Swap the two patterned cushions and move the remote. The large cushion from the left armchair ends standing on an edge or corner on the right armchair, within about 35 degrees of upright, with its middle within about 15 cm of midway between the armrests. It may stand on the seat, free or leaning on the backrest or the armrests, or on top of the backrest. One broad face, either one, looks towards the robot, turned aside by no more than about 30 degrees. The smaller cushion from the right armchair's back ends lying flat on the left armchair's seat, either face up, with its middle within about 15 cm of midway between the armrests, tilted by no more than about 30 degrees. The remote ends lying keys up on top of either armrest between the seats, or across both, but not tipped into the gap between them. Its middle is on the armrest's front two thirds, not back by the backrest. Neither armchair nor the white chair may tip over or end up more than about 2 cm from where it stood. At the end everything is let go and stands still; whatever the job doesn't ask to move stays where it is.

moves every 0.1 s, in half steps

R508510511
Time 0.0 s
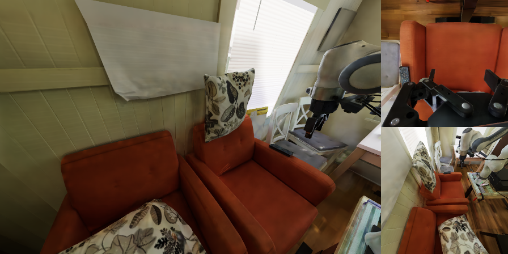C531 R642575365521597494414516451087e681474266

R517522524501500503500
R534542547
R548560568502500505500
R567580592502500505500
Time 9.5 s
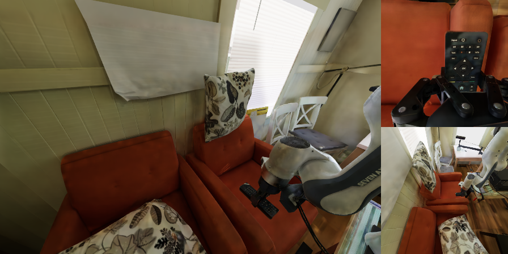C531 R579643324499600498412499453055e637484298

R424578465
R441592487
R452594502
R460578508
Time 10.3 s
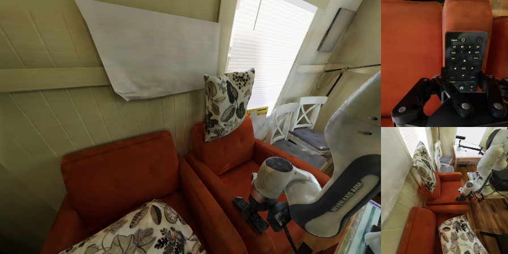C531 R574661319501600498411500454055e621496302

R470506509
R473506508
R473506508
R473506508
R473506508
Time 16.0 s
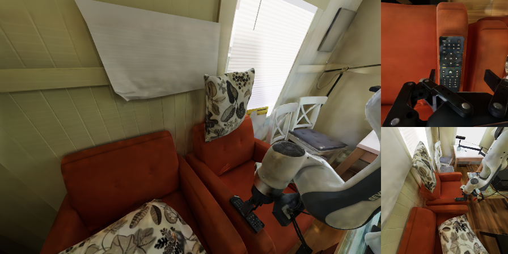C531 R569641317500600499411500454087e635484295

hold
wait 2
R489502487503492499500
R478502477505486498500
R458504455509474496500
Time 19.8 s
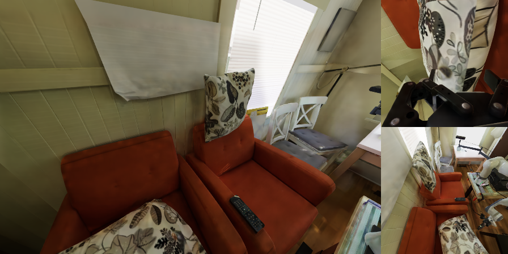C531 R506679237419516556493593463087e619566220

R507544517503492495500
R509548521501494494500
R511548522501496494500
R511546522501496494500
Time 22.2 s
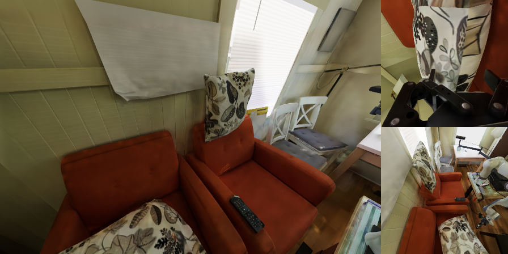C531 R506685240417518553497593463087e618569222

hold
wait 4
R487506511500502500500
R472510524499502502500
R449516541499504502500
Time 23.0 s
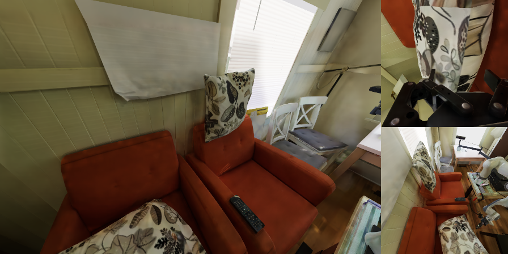C531 R506684241418518554496593464087e617569223

R426524554498504504500
R418530554
R417536547e457572577
R431538532e465568572
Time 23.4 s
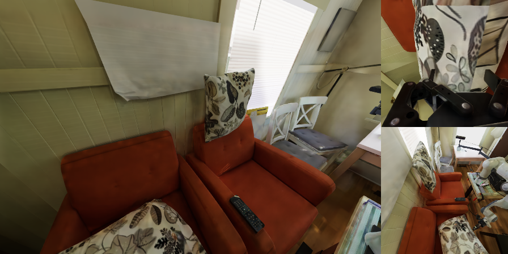C531 R498684249419518556495593463087e613571228

R446536521
R460530511
R470522502
R478520495502498505460
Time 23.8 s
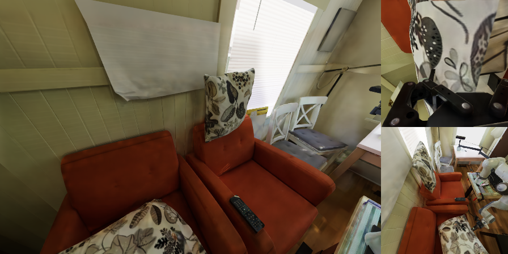C531 R491686252419519556496593463087e609575235

R485520494502498505460
R488518496502498505460
R491524500498498504460
R490524502498498504460
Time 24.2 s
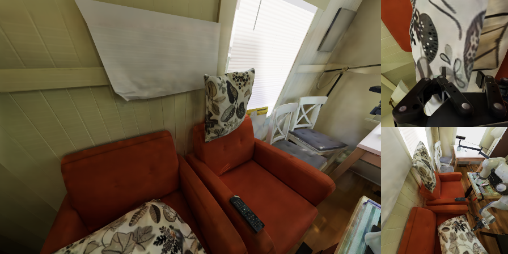C531 R491686252419518556496593464045e610576235

R487522502500498504460
R486514502500498504462
R487510500498500504466
R487508500496500503467
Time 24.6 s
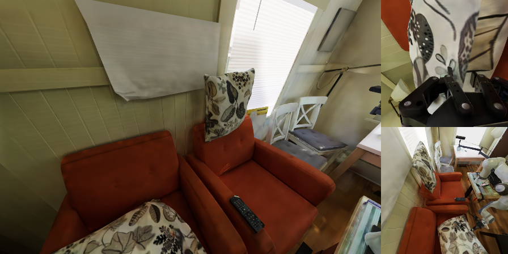C531 R491688252419517556496593465033e610578235

R488506501496500503467
R488506501
R488506501
R488506501
R488506501
R488506501
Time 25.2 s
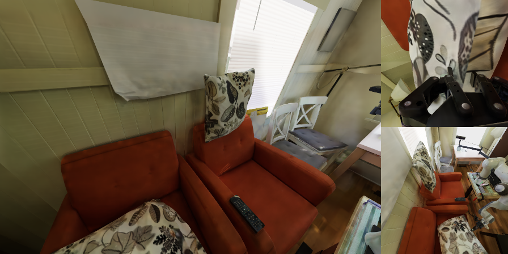C531 R491688252419517556495594465032e610578236

R490504502
R490504502
R490504502
R490504502
R490504502
R490504502
R490504502
R490484502
R490466502493500501490
R490426502492500498490
R493386501490500497490
R494334503487500491490
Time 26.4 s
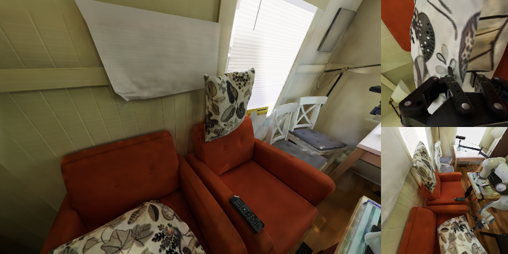C531 R489683253419519555496593463032e609572235

R501292503486500488490e494254477
R510264507483500484490e506226492
R523256517482500482490
R533262528478500477490
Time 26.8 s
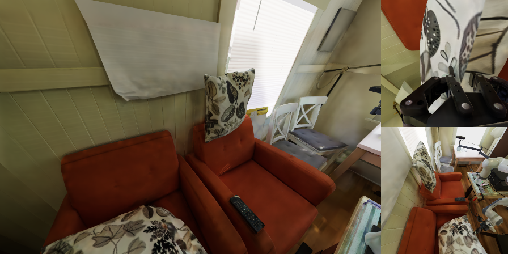C531 R485656256420528554501589455028e607544235

R536270539479498475471
R536276544478498473472
R536282544478498473473
R533282540478498473474
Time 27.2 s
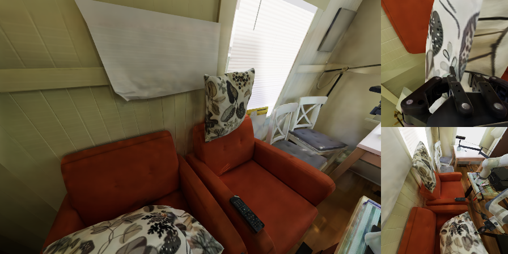C531 R485627264425544549513583445025e612515245

R532284537479498475474e585326617
R529280540478500477490e592346618
R525276543477502479490
R527274548476502481490
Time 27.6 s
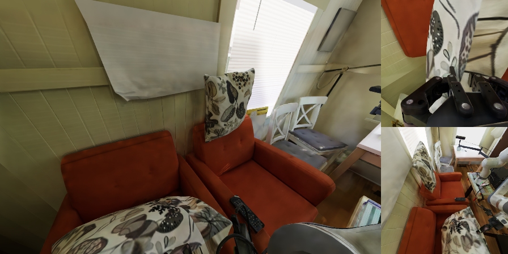C531 R486600272433560543525573437025e621495261

R531276552476502481490
R543288561474500480490
R554298569474498477490
R567314583474498477490
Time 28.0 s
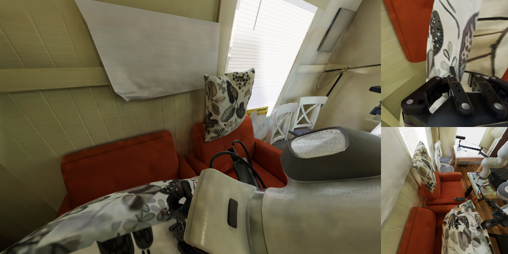C531 R488573286442573536532561428024e633484274

R580324594474498477490
R591344602474498477490
R601358605471496478490
R608378609471496478490
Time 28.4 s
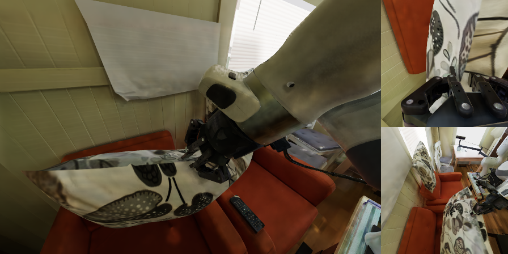C531 R500554307454584527539547421024e646478281

R609390611472496481490
R607406615474496482490
R604414616474496484490
R602422616473496486490
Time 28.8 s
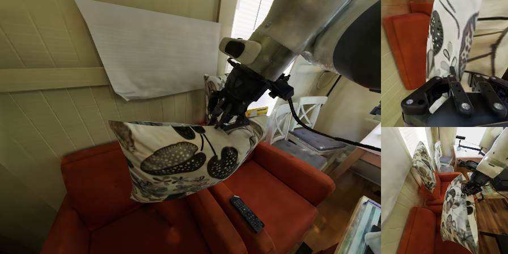C531 R517545330466592517544532416024e655475286

R600426616473496486490
R599428613473496486490
R597428612473496486490
R598432610474496489490
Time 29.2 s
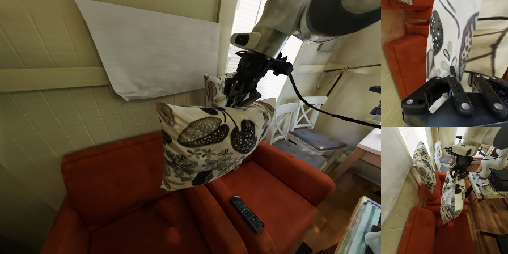C531 R537540353477597507546517413024e657475290

R594438610476496490490
R593450612478496491490
R591458611480496492490
R592464609483496493490
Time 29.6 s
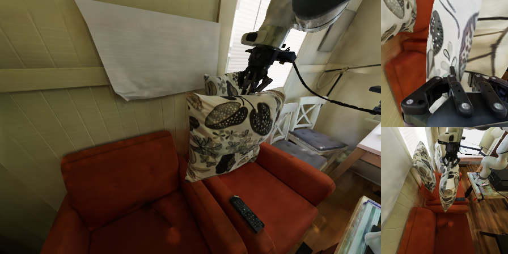C531 R557536375485599497547505412024e656476295

R595468607483496493490
R600472602485496494490
R604476600486496497490e477522553
R606478599488496498490e481522558
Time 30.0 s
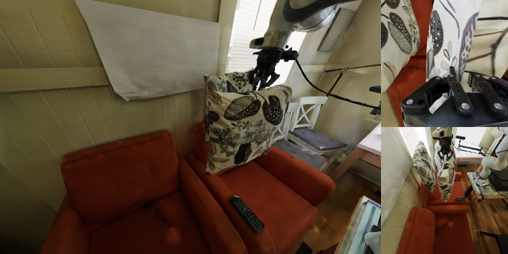C531 R578537394491599492546497411024e652478301

R609480598488496501490
R613482600488496501490
R611482599488496501490
R586494586488496501490
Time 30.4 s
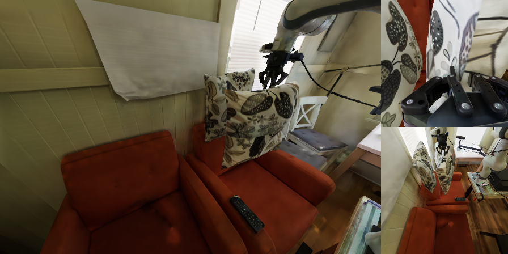C531 R602539411494599488546491411024e651482310

R565508575490494502490
R526520550494494503490
R499528529495494504490
R475510505496496507490
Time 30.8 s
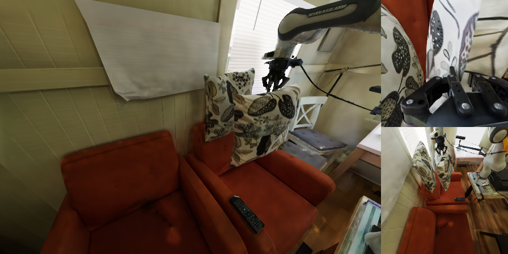C531 R614546421497599484546487412024e649487318

R464490495498496508490
R462474491499496511490
R465466489501496512490
R465466489501496512490
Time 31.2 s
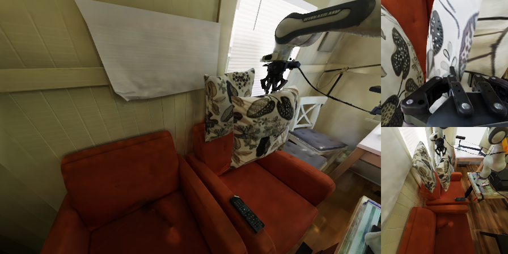C531 R613548422498599484546487412024e648488319

R466466487499496511490
R473470488500496509490
R482480486
R493490487
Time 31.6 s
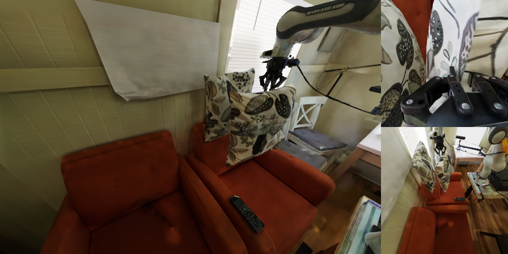C531 R609544422494599485548490413024e648488319

R499498488
R502500492
R503500495
R502500496
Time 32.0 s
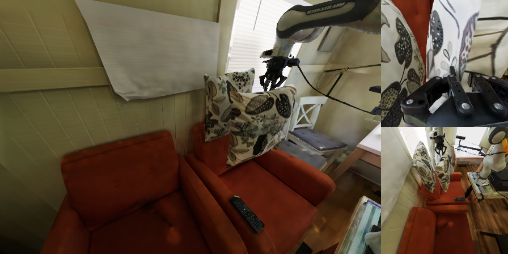C531 R609544421494599484548489413024e648487319

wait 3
R499518497
R498536499496500503490
R494570503495500504490
R490596511495498506490
R486626518495498509490
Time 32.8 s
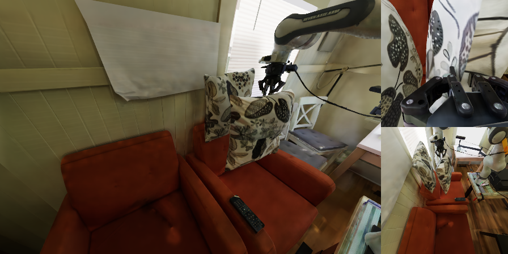C531 R608552420491598480549487414024e647488319

R484648521494496508490
R485660524495498506490
R489666526495498504490
R492666528
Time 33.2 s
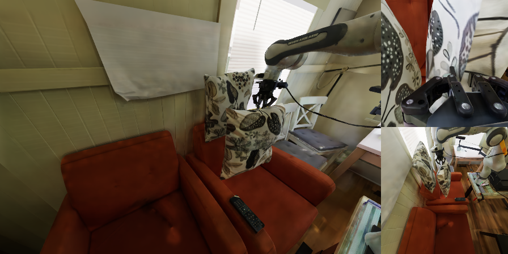C531 R606574420488597477551486415024e645491322

R497664528
R496646525
R497628523e490538540
R498604521e495532536
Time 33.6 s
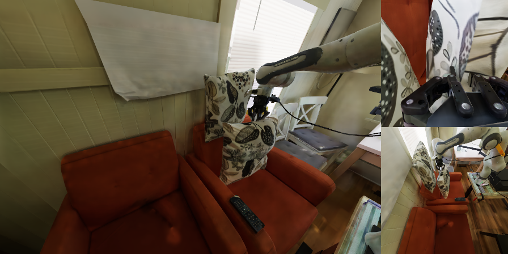C531 R605595422488597477551486415024e641496326

R497584519
R502564517
R501552516
R501542516
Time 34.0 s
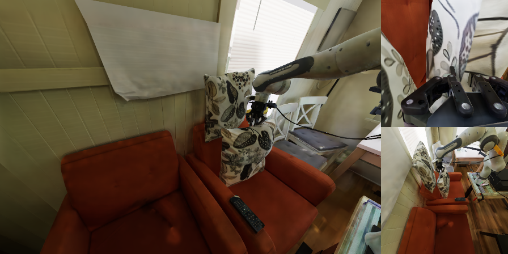C531 R605603423488596476551486415024e640498329

R501536516
R502528514
R502524514
R502520513
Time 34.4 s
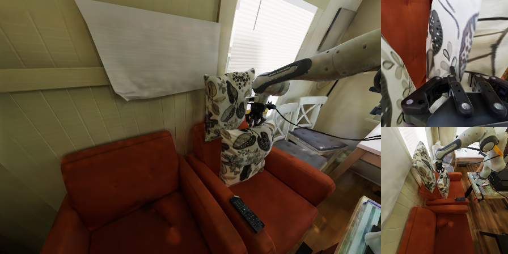C531 R605605423488597477551486415024e640499329

R502518513
R502518513
R502518513
R502518513
R502514510
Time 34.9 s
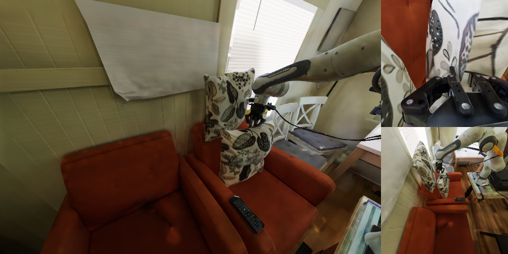C531 R605607424487596477551486415024e640500330

R501506507
R497500505
R495494504
R495494504
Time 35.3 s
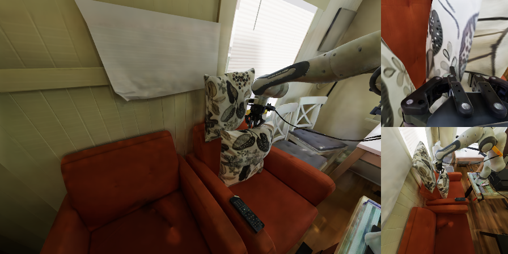C531 R605607424487596477551487415024e640500331

R499496502
hold
hold
R504502497
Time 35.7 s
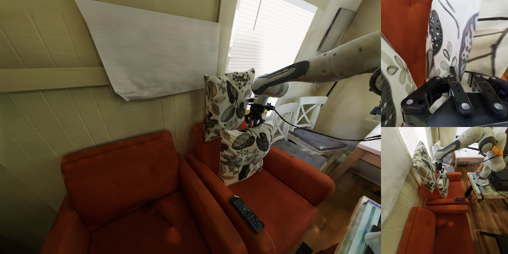C531 R605607425487597477551487415024e640500331

hold
hold
hold
R501496498
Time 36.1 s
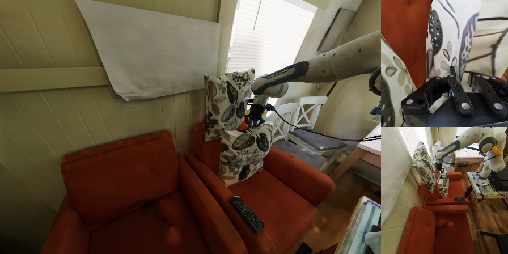C531 R605607425487596477551487415024e640500331

hold
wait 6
R500504500
R500510500
R500512500
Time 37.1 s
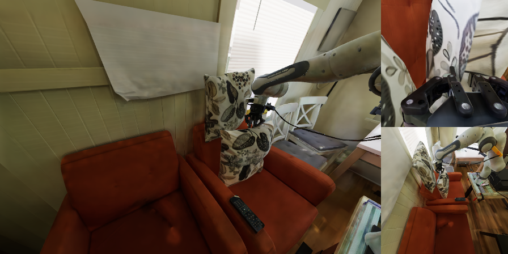C531 R605607425487596477551486415024e640501331

R500514500
R500512500500500500537
R499508502502500501537
R499504502502500501537
